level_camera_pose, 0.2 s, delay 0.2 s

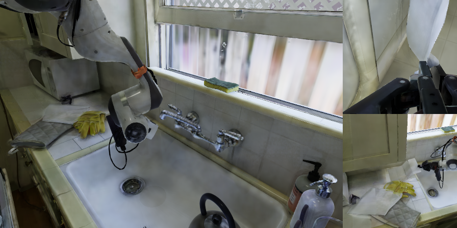R -168 468 863, -18 33 93, -27 -92 28, 9. Camera 554, 0 47 88, 100 -1 0
R458617466482533593473408528009

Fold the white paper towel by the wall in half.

R456612465489548587464417542000
